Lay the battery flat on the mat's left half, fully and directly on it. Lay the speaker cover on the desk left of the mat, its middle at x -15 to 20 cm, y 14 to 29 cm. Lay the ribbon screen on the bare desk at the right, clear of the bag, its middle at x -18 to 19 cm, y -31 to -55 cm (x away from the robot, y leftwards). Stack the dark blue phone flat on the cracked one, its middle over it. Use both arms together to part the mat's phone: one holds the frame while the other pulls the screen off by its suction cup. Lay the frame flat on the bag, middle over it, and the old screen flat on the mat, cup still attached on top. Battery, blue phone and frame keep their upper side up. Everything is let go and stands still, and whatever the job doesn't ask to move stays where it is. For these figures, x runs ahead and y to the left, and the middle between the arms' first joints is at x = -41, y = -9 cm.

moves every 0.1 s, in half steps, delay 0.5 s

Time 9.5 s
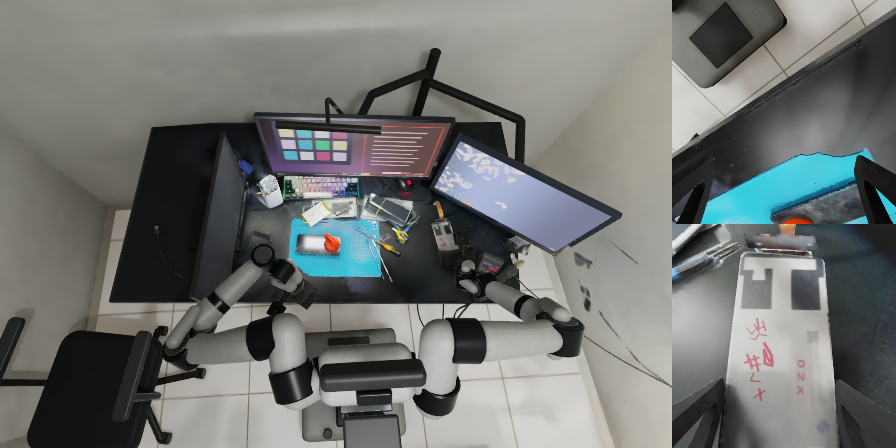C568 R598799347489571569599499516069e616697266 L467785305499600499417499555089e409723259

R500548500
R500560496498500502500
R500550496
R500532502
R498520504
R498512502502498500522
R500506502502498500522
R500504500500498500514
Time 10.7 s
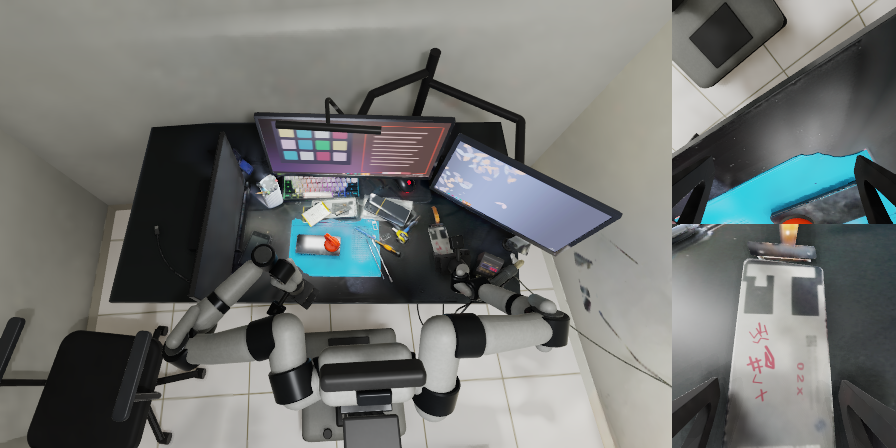C568 R597811347489570570599500516088e615705270 L467785305499600499417499555089e409723259

R500488498
R500474498
R498454500
R500442498
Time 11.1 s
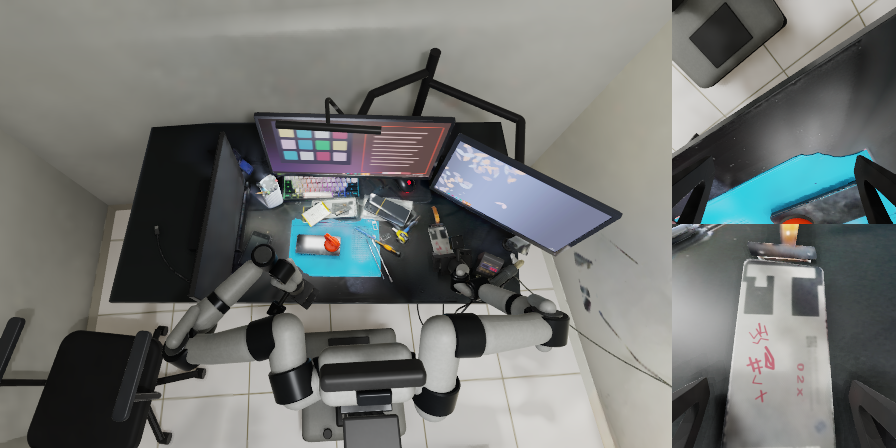C568 R597810347489570570599499516089e615705270 L467785305499600499417499555089e409723259

R500464494
R500490492
R499506488
R495508488
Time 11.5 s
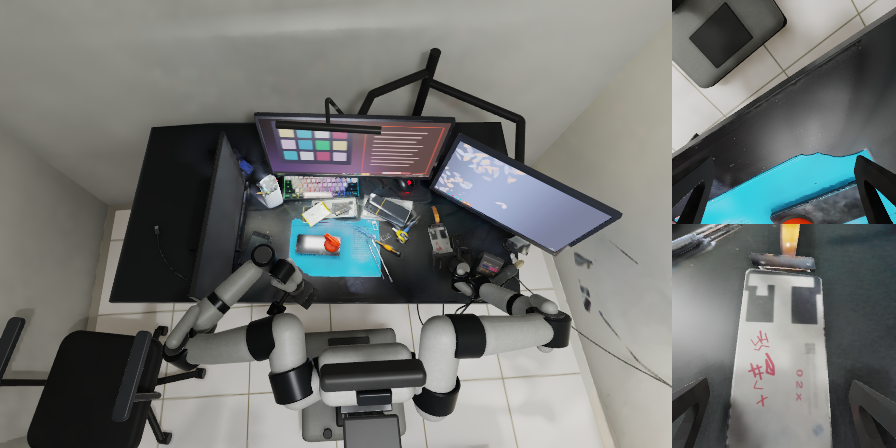C568 R597806349489569571599499517089e615702269 L467785305499600499417499555089e409723259

R495508490
R495508490
R494504494
R494504496
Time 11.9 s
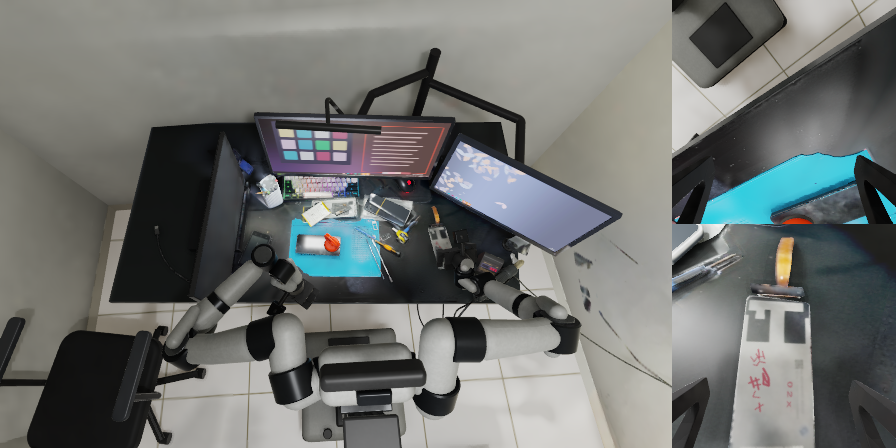C568 R598800349489569572599498516089e616698267 L467785305499600499417499555089e409723259

R496502498
hold
hold
R494500508500496500500e500502504
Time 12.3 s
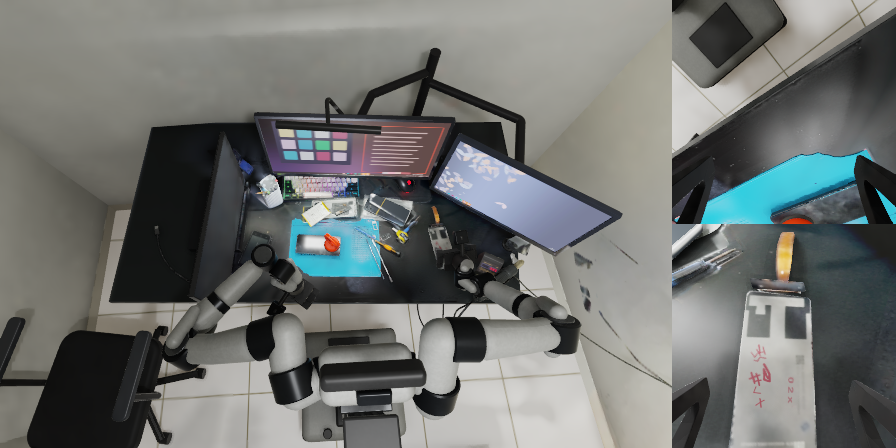C568 R598801348489570571599499516089e616698267 L467785305499600499417499555089e409723259

R476500531504482502500e497510516
R452494563508466500500e492520532
R430488594512452501500e485530547
R410484607514442501500e477536559
R404486605510438499500e470538564
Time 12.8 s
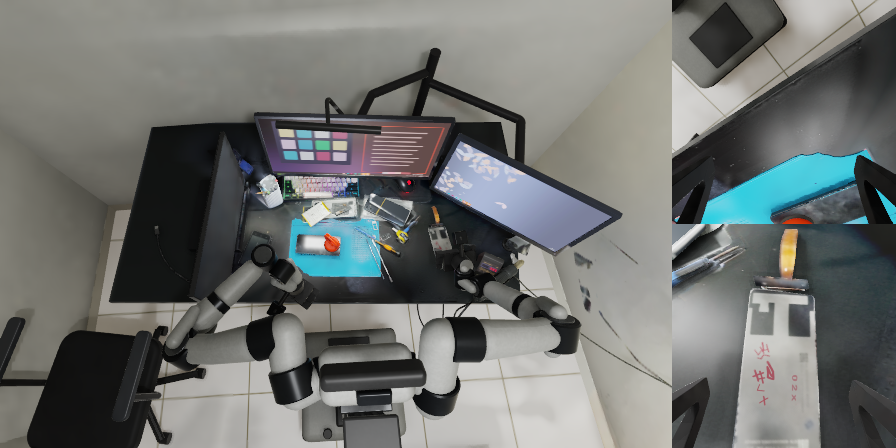C568 R597801348488570570599499517089e615699268 L467785305499600499417499555089e409723259

R400486596506440496500e464538568
R403484588502444496500e458534568
R412488573498448496500e454532563
R426490560496456496500e455526555
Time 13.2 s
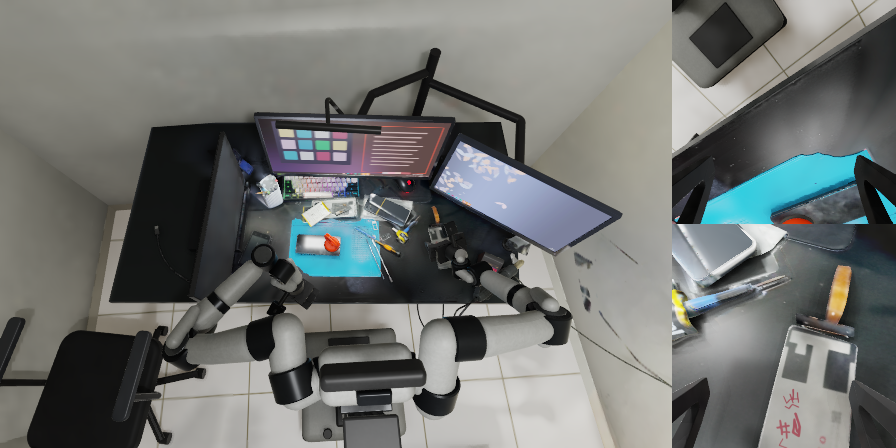C568 R584801362466567566589500546089e613703275 L467785305499600499417499555089e409723259

R443492545496466496500e457520546
R458494532496476496500e466514534
R477494521498486496500e479508521
R493494514e491502510
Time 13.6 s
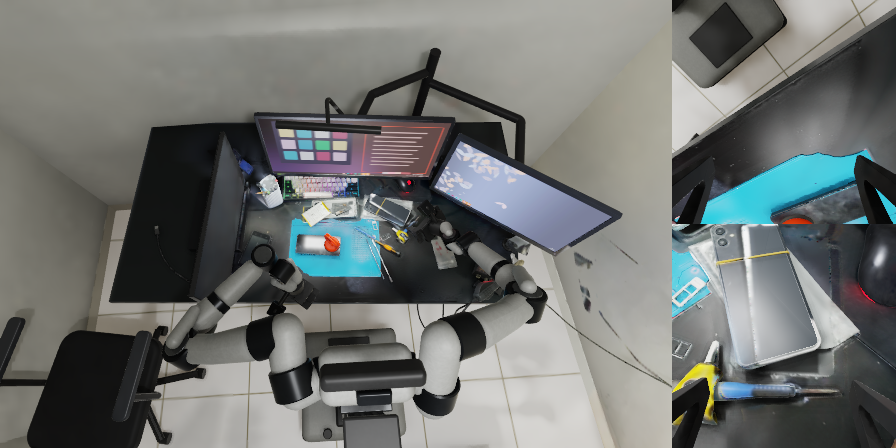C568 R566800378444568547563498578089e606710287 L467785305499600499417499555089e409723259

R501494510
R508494508
R508494508
R508494508
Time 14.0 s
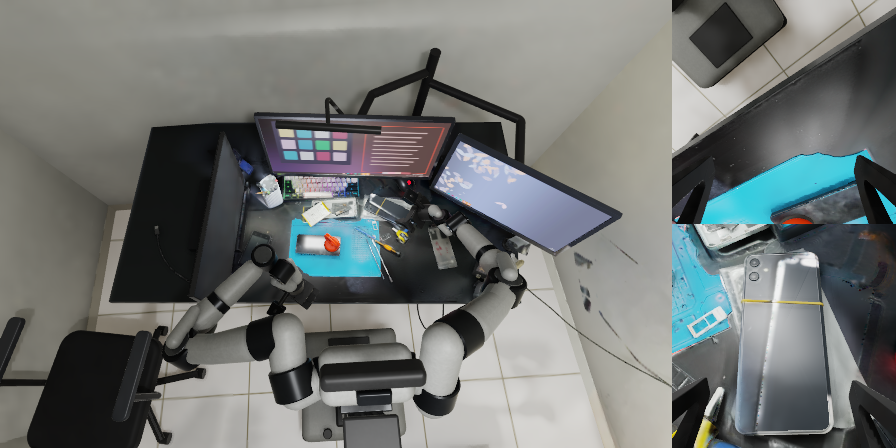C568 R556799383438571533547500588089e599713294 L467785305499600499417499555089e409723259

R506494508
R506494508
R504496504
hold
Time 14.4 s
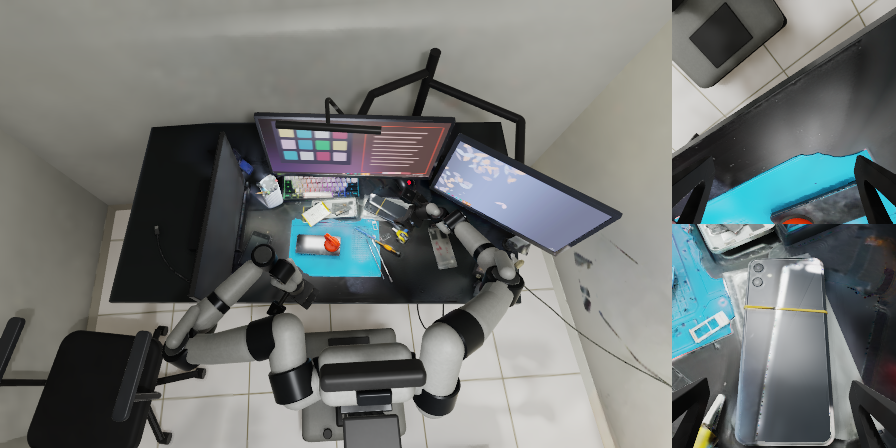C568 R556800383438571532546500589089e599714295 L467785305499600499417499555089e409723259

hold
hold
R496510500502500500500
R492520500506500500500
R494522500506500500500
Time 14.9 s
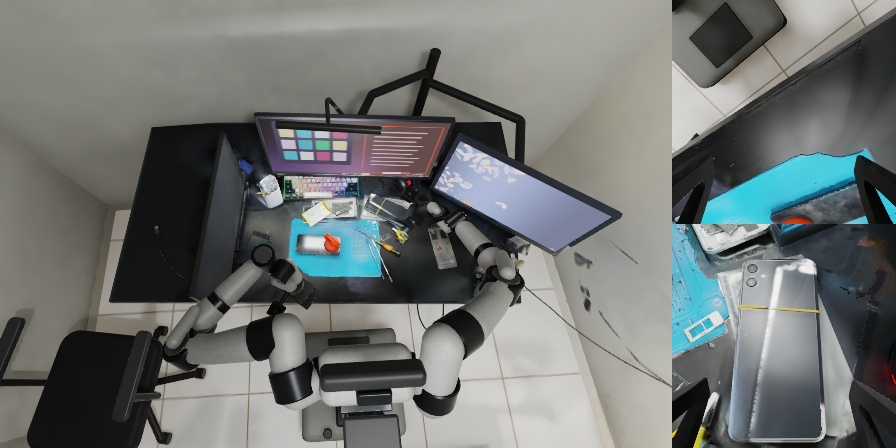C568 R557799384438571533547499588089e598714295 L467785305499600499417499555089e409723259

R496522500506502500500
R500514506508502498500
R500506508506502498500
R500506506
R502508506
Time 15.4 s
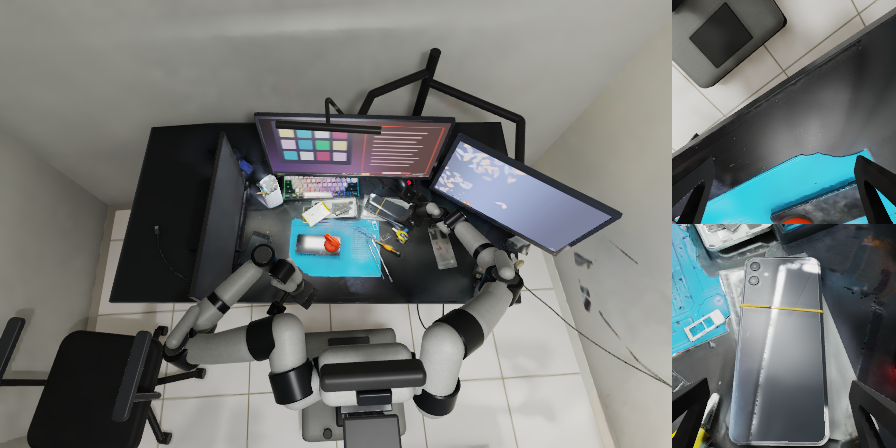C568 R556801383437571532545499589089e598715295 L467785305499600499417499555089e409723259

R502510506506504500500
R502510506506502500500
R502508506
R502504506
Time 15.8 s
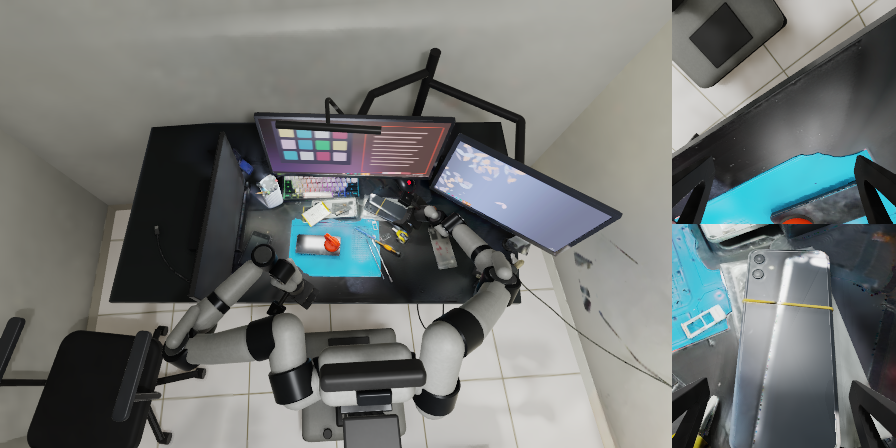C568 R555803383438571533545497589089e598717295 L467785305499600499417499555089e409723259

R498500506
R500500506
R500500506
R502500504
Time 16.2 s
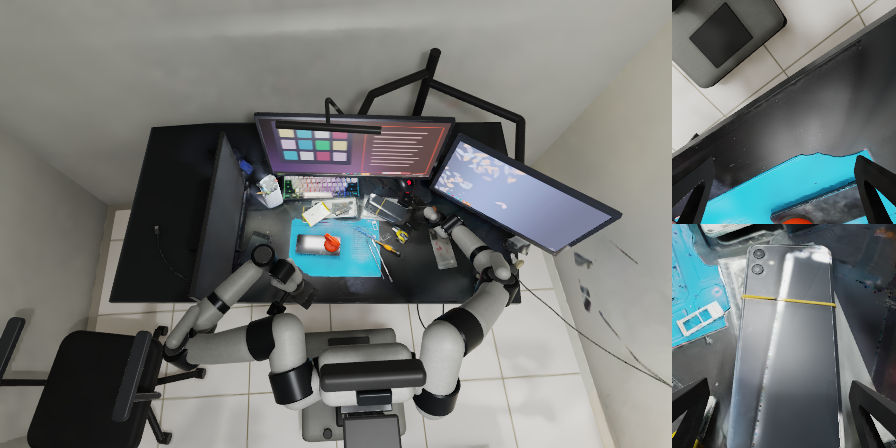C568 R556805383438571534545496589089e597718295 L467785305499600499417499555089e409723259

R502500504
R502500504
hold
hold
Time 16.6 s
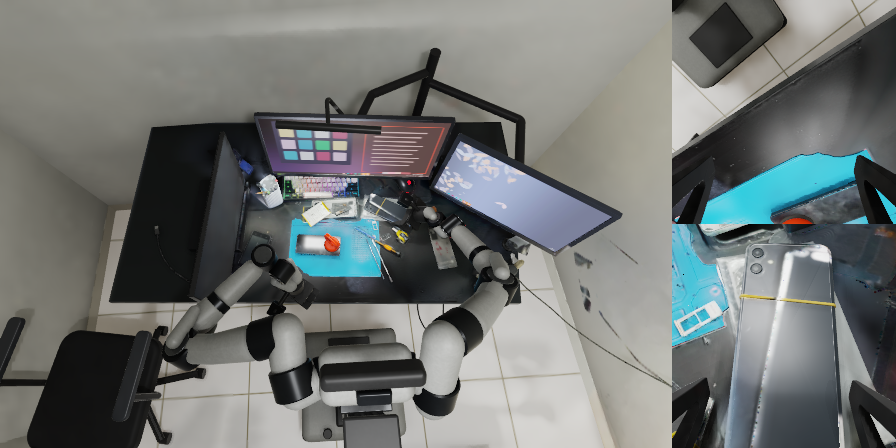C568 R555805383438571534545496589089e597718295 L467785305499600499417499555089e409723259

hold
hold
R500502504502502500500
R500506508504502498500
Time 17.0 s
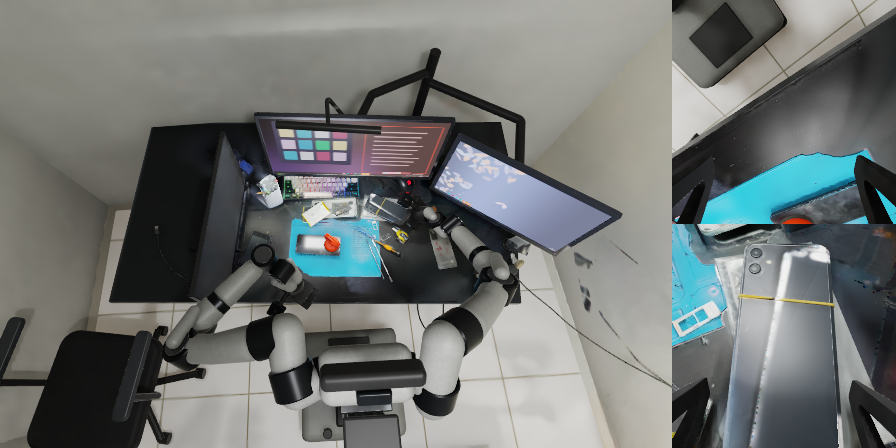C568 R555806384438570535545495589089e597718295 L467785305499600499417499555089e409723259

R500512504
R498514500
R498514498
R500514500
R498508500
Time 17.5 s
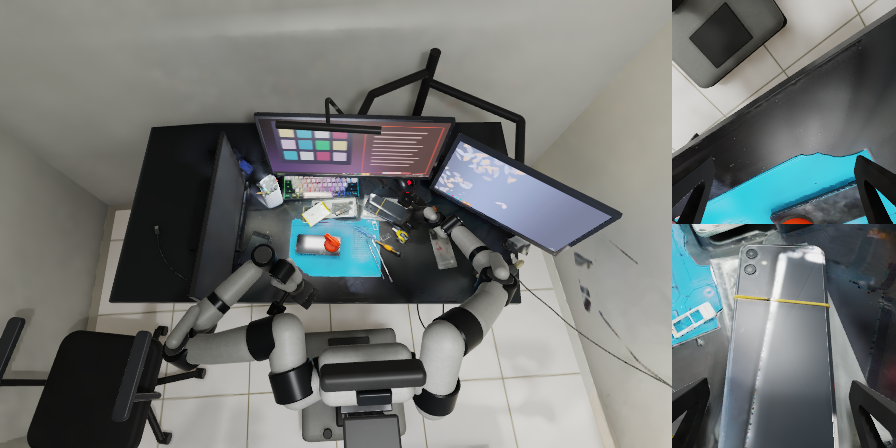C568 R556806385439570537546494588089e597719295 L467785305499600499417499555089e409723259

hold
R496500498500500500466
R498500498500500500466
R500500498498500500479
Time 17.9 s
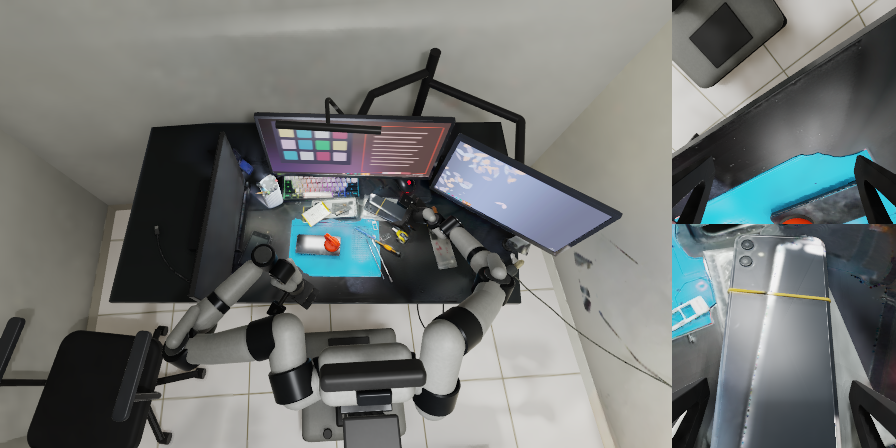C568 R556809385439570537546493588089e596720296 L467785305499600499417499555089e409723259

R498500498498498500481
R498500498498498500481
R498502496498498502481
R496494498
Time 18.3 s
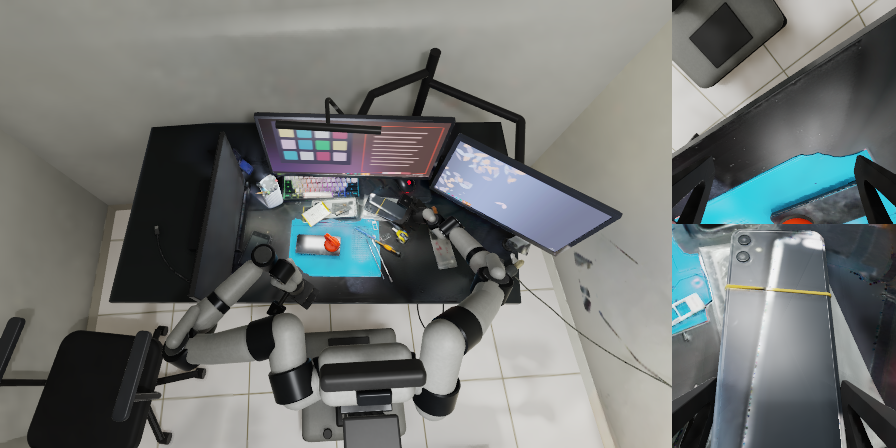C568 R556809385439570538547493588075e596721296 L467785305499600499417499555089e409723259

R498482498
R500472498
R496456500
R502466504
R504484504
R502498498
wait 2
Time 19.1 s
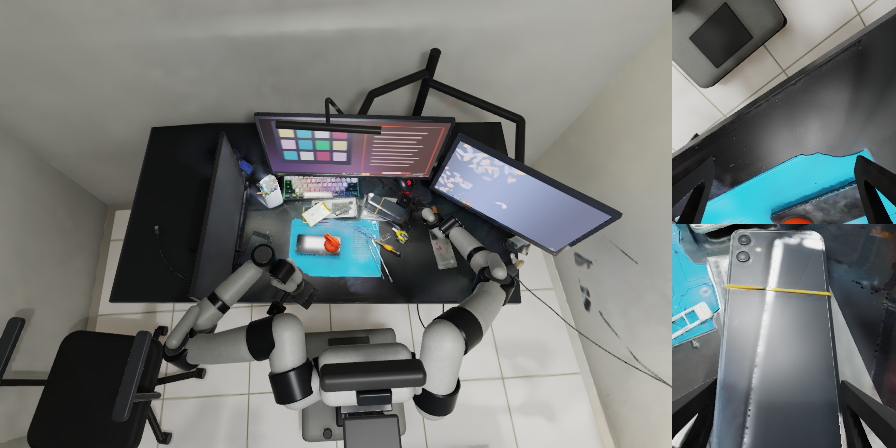C568 R555805385438569537546493589075e597719296 L467785305499600499417499555089e409723259

hold
hold
hold
hold
hold
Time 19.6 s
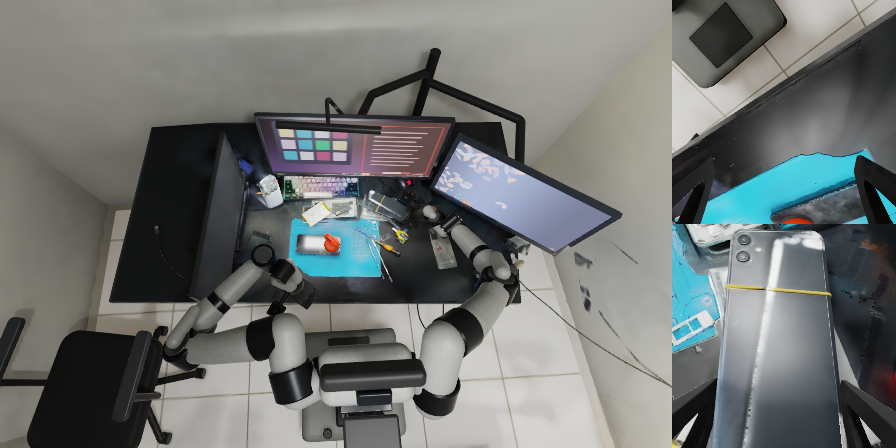C568 R555803385439569538546493589075e597717295 L467785305499600499417499555089e409723259

hold
hold
hold
R492498496500516500490
R484498491498532500490
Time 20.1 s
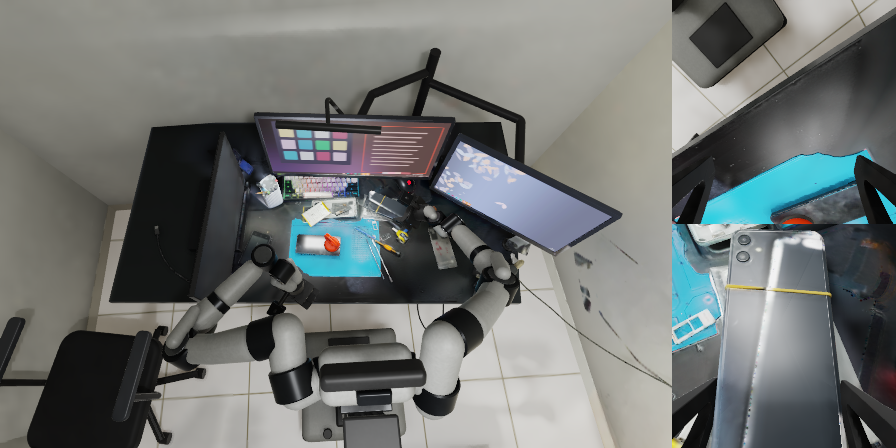C568 R555803385438569537546493589075e598717295 L467785305499600499417499555089e409723259

R482498493500540500490
R488496497502542500490
R490494497502542500490
R492498494500540498490
R491502489498540498490
R487504489498540500490
R487504489498540500490
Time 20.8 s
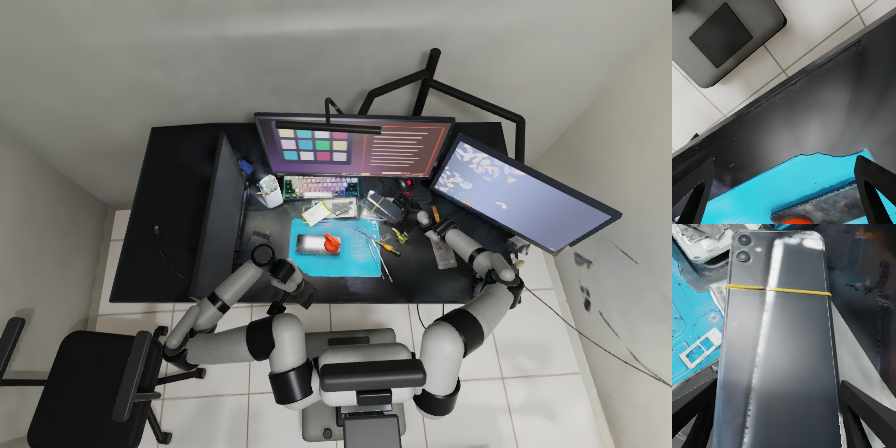C568 R550803382447569549565497576075e600716293 L467785305499600499417499555089e409723259

R489504489498540500490
R483504489498536500490
R484506493500534500490
R499496516506522494490e407424553
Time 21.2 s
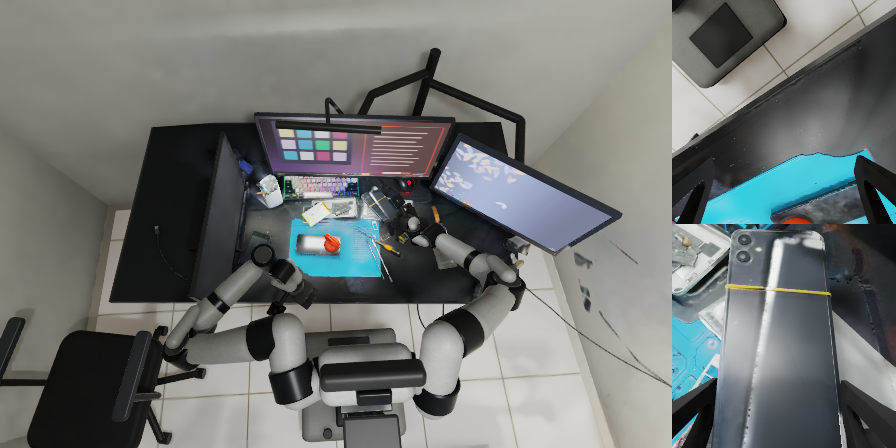C568 R548802380462570560584498555075e600716293 L467785305499600499417499555089e409723259

R506486540512512493490e440468531
R502500526510504495490
R504514508
R506512502502502498516
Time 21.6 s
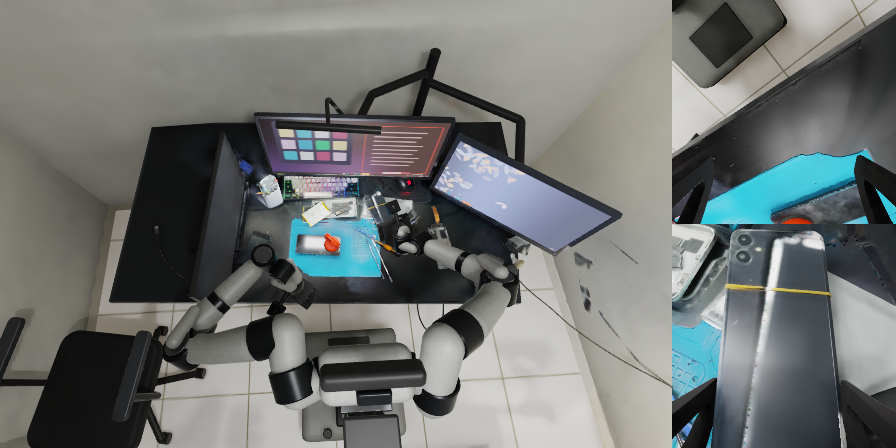C568 R543808372474574562594505534075e594714296 L467785305499600499417499555089e409723259

R504504504504502498516
R504498508504502498514
R504500506
R508500506
